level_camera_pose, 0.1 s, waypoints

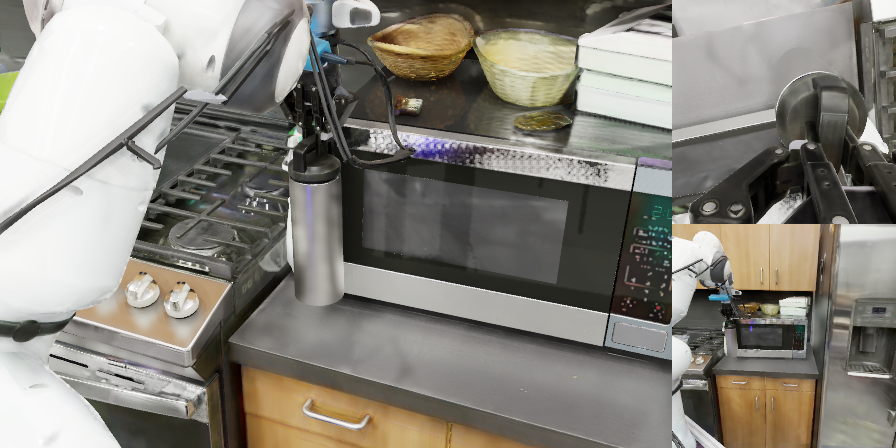R -29 479 1124, 1 100 -1, -82 2 57, 19. Camera 780, 0 47 88, 100 0 0
R493620531501600499418502557019

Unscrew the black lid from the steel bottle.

R500620523501600499418501557000
